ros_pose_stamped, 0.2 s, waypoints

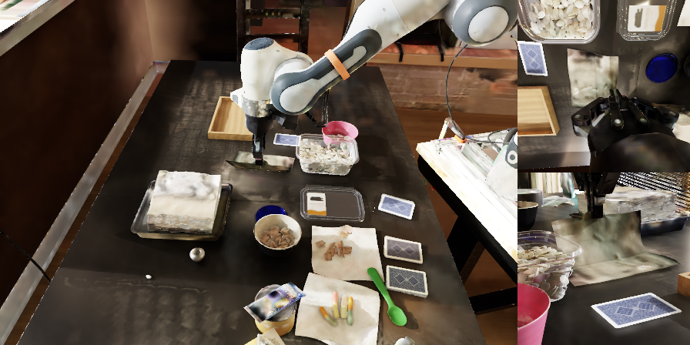R 693 -221 72, -1 0 -100, 31 95 -1, 9. Camera 901 649 770, -18 -75 -64, -97 23 0
pose: {position: {x: 0.6930, y: -0.2208, z: 0.0724}, orientation: {x: -0.157, y: -0.988, z: 0.002, w: 0.004}}
gripper: {position: 0.0086}

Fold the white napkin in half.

pose: {position: {x: 0.6956, y: -0.2231, z: 0.0714}, orientation: {x: -0.157, y: -0.988, z: 0.002, w: 0.002}}
gripper: {position: 0.0000}
